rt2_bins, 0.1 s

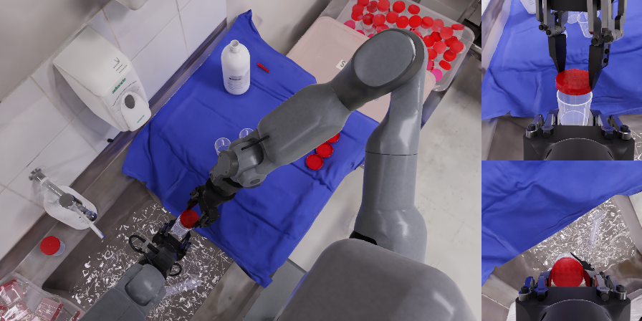R 399 -89 406, 27 44 -85, -83 56 3, 51. L 419 -61 351, 25 -62 -74, -95 -1 -31, 45. Camera 148 26 1498, 21 -28 -94, -80 -60 0

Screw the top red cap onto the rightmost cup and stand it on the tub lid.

0 129 129 127 128 128 128 226 128 128 128 128 128 128 136
